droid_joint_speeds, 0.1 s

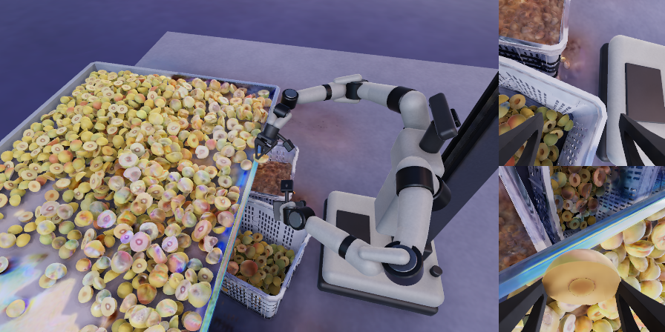R joints -58 43 -46 -92 -30 -39 -55, 526 -58 517, 27 44 -86, 20 85 50, 60. L joints -46 74 -52 -120 40 24 -60, 367 119 447, -14 -69 -71, -97 -6 25, 69. Camera 381 799 1399, 15 -66 -74, -97 -22 1

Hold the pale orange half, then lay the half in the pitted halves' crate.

[0.24, 0.51, -0.01, -0.30, 0.54, 0.04, 0.40, 0.37, 0.23, -0.26, 0.17, 0.32, 0.45, -0.25, -0.10, 0.22]
